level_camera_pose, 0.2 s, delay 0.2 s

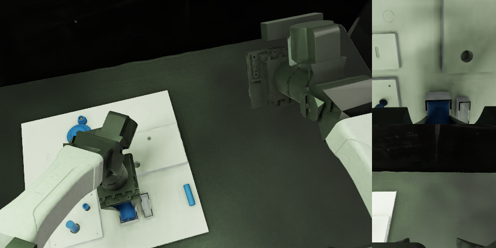R 158 592 394, -19 66 72, 97 1 24, 74. L -140 781 220, 0 99 11, 97 -2 24, 29. Camera 819, -1 88 48, 100 1 0
R539648348481566572597501524074 L465695305500599511597498524029

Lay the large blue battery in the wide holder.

L465696305496599515597500526019
